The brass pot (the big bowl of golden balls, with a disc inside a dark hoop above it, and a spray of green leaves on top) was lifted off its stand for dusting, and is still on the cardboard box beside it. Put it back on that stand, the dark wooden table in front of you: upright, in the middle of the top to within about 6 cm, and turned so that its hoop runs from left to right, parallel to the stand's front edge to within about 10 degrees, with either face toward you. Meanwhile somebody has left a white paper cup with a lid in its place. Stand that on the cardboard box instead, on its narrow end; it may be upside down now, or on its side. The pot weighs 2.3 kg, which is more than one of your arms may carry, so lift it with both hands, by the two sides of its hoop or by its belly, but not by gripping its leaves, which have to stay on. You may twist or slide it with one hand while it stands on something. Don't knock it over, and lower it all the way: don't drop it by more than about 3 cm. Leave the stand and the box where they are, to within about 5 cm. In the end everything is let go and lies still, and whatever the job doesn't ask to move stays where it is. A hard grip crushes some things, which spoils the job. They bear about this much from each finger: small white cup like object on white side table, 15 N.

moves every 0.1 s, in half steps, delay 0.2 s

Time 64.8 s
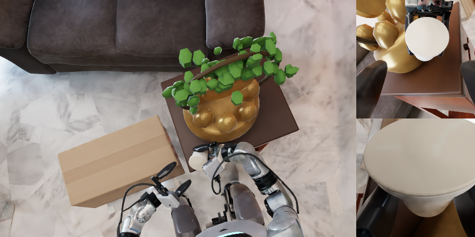C575 R492761284420560507458436564045e555745246 L482752271571512569548563439077e441729200

R480496502503494499500
R479494502503494499500
R483496501
R490496499
R492494500e502496507
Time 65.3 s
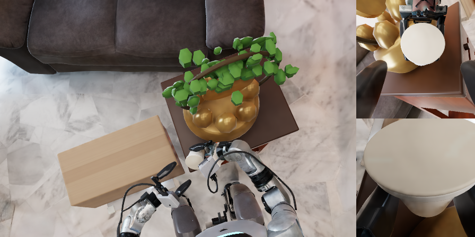C575 R490761285422562506454436562045e553744248 L482752271571512569548563439077e441729200

R494492500e504496508
R492492500
R490490497
R494492500
R497494501
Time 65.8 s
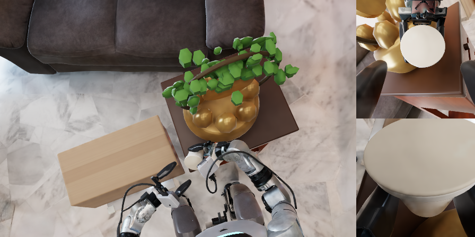C575 R489762285422563505453437562045e553743249 L482752271571512569548563439077e441729200

R497496501
hold
hold
hold
L508500509
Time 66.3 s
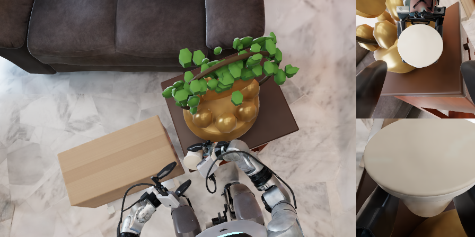C575 R488761285421562505454436562045e553743249 L482752271571512569548563439077e441729200

L516500517
L523498522
L521500515
L519502512
L519502512
L521502513
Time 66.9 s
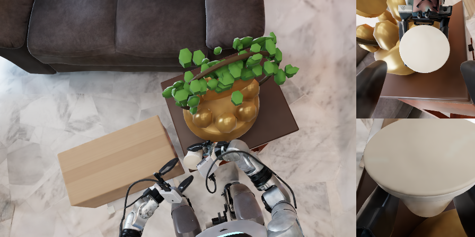C575 R488761285421562505454436562045e553743249 L484752274570512570549563440077e442731202

L521502513
L520502510
L518502510
L513500504
L513500506
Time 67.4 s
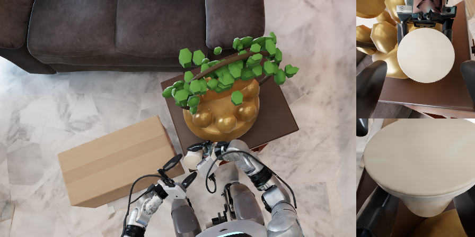C575 R488761285421562505454436561045e553743249 L487753277570513570549563440077e443733205

L513500506
L515500507
L513502506
L515500507
L513502506
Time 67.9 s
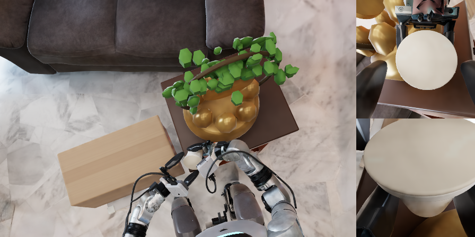C575 R488761285421562505454436562045e553743249 L489753279570512570549563440077e444734206

L513502506
L513500506
L513500506
L513502506
L513500506
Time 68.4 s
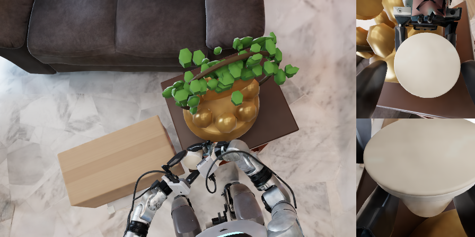C575 R488761285421562505454436562045e553743249 L491753280570513570549563440077e445735207

L513500506
L513500506
L511500504500502500495
L508500502500502500495
L506500500500502500494
